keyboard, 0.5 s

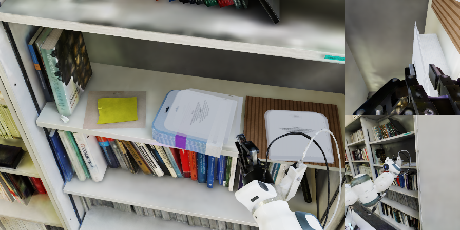R 175 850 687, -22 -1 98, 0 100 1, 22. Camera 1354, -1 73 68, 100 1 0

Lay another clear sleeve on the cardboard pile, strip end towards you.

-
